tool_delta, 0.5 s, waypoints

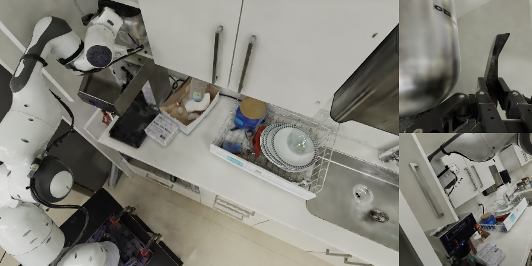R -394 554 810, -26 24 93, -96 -16 -23, 18. Camera 1185, -1 89 45, 100 1 0

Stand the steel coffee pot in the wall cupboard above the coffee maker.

R508483528502502499482
